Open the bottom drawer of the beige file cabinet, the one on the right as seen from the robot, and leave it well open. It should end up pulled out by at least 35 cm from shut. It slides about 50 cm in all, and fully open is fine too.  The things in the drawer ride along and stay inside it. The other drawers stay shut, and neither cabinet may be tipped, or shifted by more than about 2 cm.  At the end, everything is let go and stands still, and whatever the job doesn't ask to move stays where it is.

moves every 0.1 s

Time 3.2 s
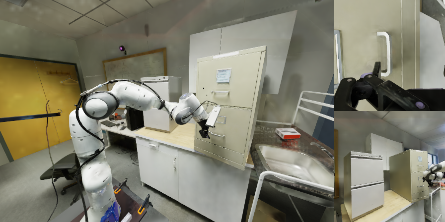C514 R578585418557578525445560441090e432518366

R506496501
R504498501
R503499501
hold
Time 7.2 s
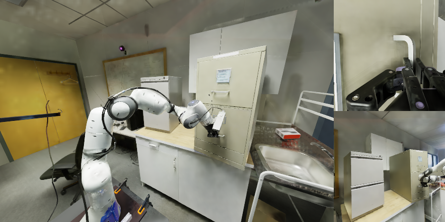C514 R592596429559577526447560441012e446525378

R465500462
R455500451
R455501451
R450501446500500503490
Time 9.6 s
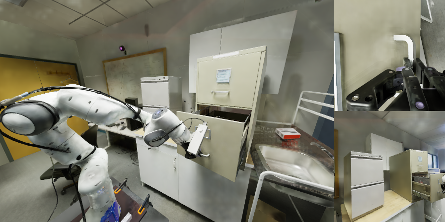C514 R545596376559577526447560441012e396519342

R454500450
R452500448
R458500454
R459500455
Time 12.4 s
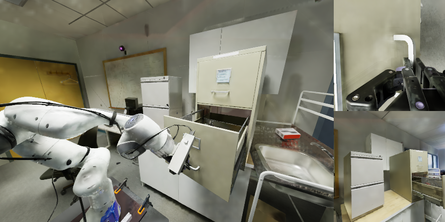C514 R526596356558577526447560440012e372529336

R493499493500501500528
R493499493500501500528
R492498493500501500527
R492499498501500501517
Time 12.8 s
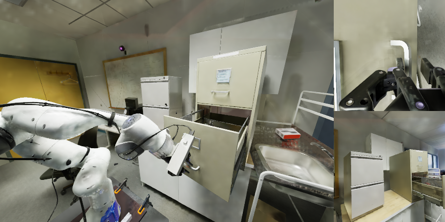C514 R526595352560576525447561441036e371530336

R484491500501499502514
R477482499501499502505
R468469495501499502540
R462459492500499502540
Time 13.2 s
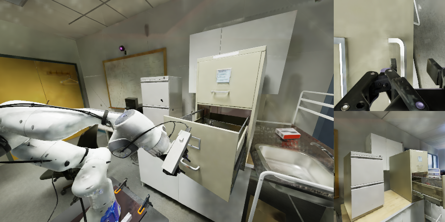C514 R521589350559577525447561441054e365534336

R469468496500499501540
R479482501500500501531
R489496506501500502522
R495505508500500503513
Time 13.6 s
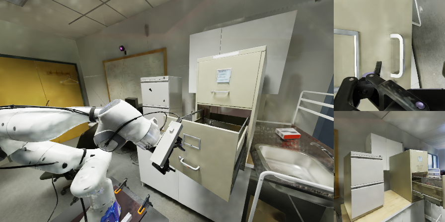C514 R515580347561575526449562441089e357540337

R497508509500500504500
R497509509500500504500
R499507508500500503500
R500505506
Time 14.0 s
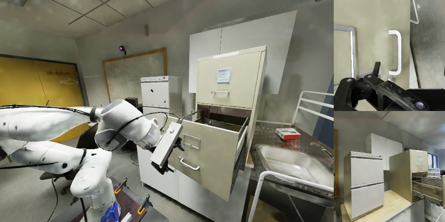C514 R514582349559577525447560441090e357540337

R501502503
hold
hold
hold
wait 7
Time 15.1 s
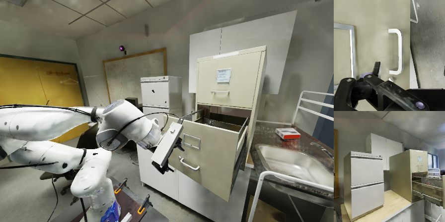C514 R514583349558577526446560441090e357540337

hold
hold
hold
hold
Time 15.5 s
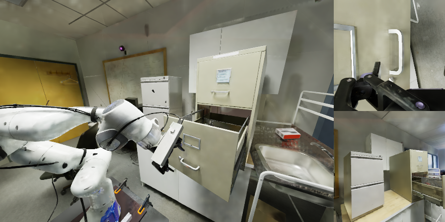C514 R514582349558577526446560441090e357540337

hold
hold
hold
hold
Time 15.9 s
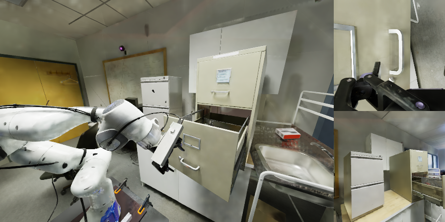C514 R514582349558577526446560441090e358540337

hold
hold
hold
hold
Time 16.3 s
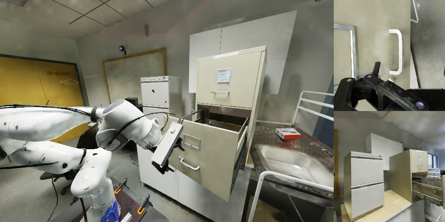C514 R514582349558577526446560441090e358540337

done
